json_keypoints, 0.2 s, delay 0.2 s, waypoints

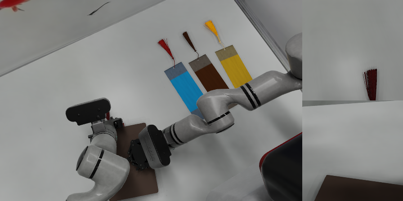R 237 211 32, 8 72 -69, 99 -11 0, 0. L 367 213 48, 44 -10 -89, -23 -97 0, 20. Camera 169 172 806, 24 -13 -96, -48 -88 0
{"right": {"points": [227.2, 124.9, 114.9, 227.0, 211.9, 31.6, 246.9, 209.7, 31.7]}, "left": {"points": [314.6, 225.7, 154.6, 362.8, 193.9, 47.5, 372.0, 232.5, 47.6]}}

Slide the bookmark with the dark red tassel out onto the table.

{"right": {"points": [226.8, 124.2, 113.4, 226.2, 209.4, 28.3, 246.1, 207.2, 28.3]}, "left": {"points": [319.1, 222.6, 147.4, 369.9, 189.6, 41.8, 379.3, 228.9, 41.8]}}
